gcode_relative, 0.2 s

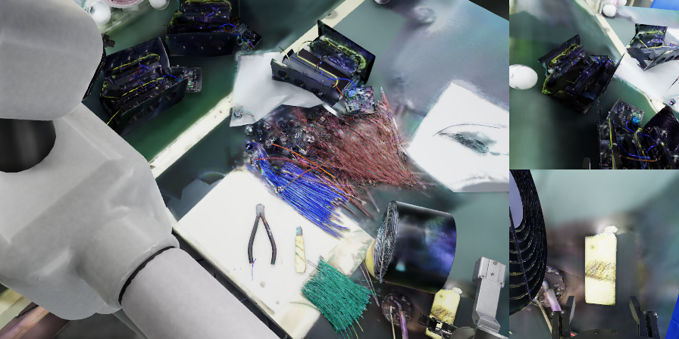R 340 -534 57, 33 10 -94, 28 -96 0, 69. L 343 463 145, 70 -33 -63, -26 -94 21, 30. Camera -32 -374 973, 37 33 -87, 67 -74 0

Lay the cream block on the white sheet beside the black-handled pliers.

T1 G91 G1 X5.2 Y-4.6 Z-3.4 A-0.1 B0.4 C-0.6 S70.1
T2 G91 G1 X0.0 Y0.0 Z0.0 A0.0 B0.0 C0.0 S29.9
